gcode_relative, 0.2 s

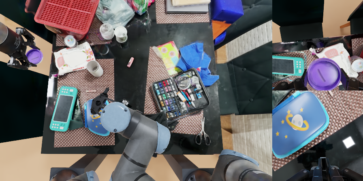R 339 64 75, 4 8 -100, 86 -50 0, 11. L 558 390 201, 0 0 -100, 100 -9 0, 67. Camera 330 -17 755, 17 0 -99, 0 -100 0

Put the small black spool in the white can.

T1 G91 G1 X10.8 Y9.8 Z5.5 A0.0 B-0.1 C0.0 S0.0
T2 G91 G1 X0.0 Y0.0 Z0.0 A0.0 B0.0 C0.0 S26.4
